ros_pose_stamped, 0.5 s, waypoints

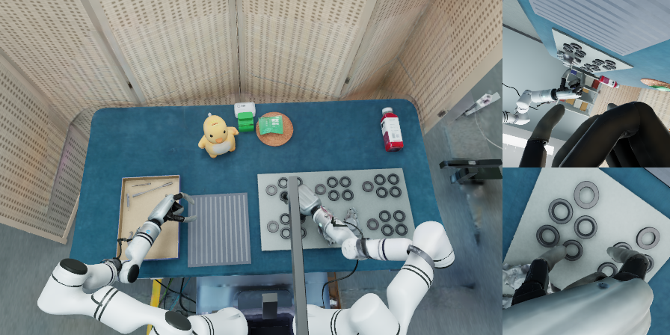R 370 -116 95, -6 11 -99, 86 52 0, 54, tips 24 92 124, 19 136 143, -2 80 88, -16 86 79, -35 85 78. L 366 234 157, 7 -94 -33, 91 20 -37, 53, tips -8 84 128, 4 128 154, 10 74 84, 22 85 73, 39 88 65. Camera 58 49 1342, 36 -2 -93, -4 -100 0
right_pose: {position: {x: 0.3695, y: -0.1164, z: 0.0955}, orientation: {x: -0.491, y: -0.869, z: -0.032, w: 0.052}}
right_gripper: {position: 0.0540}
right_thumb: {thumb_x: 0.0238, thumb_y: 0.0920, thumb_z: 0.1236}
right_index: {index_x: 0.0193, index_y: 0.1363, index_z: 0.1428}
right_middle: {middle_x: -0.0021, middle_y: 0.0802, middle_z: 0.0883}
right_ring: {ring_x: -0.0159, ring_y: 0.0864, ring_z: 0.0789}
right_little: {little_x: -0.0350, little_y: 0.0854, little_z: 0.0776}
left_pose: {position: {x: 0.3657, y: 0.2338, z: 0.1566}, orientation: {x: 0.424, y: 0.697, z: -0.470, w: 0.338}}
left_gripper: {position: 0.0533}
left_thumb: {thumb_x: -0.0083, thumb_y: 0.0843, thumb_z: 0.1283}
left_index: {index_x: 0.0038, index_y: 0.1280, index_z: 0.1541}
left_middle: {middle_x: 0.0104, middle_y: 0.0735, middle_z: 0.0836}
left_ring: {ring_x: 0.0217, ring_y: 0.0853, ring_z: 0.0730}
left_little: {little_x: 0.0386, little_y: 0.0879, little_z: 0.0654}

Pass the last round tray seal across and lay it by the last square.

right_pose: {position: {x: 0.4174, y: -0.2013, z: 0.1298}, orientation: {x: -0.559, y: -0.828, z: -0.030, w: 0.041}}
right_gripper: {position: 0.0602}
right_thumb: {thumb_x: 0.0238, thumb_y: 0.0923, thumb_z: 0.1232}
right_index: {index_x: 0.0192, index_y: 0.1359, index_z: 0.1428}
left_pose: {position: {x: 0.3658, y: 0.2341, z: 0.1565}, orientation: {x: 0.424, y: 0.697, z: -0.469, w: 0.337}}
left_gripper: {position: 0.0603}
left_thumb: {thumb_x: -0.0083, thumb_y: 0.0846, thumb_z: 0.1279}
left_index: {index_x: 0.0039, index_y: 0.1275, index_z: 0.1541}
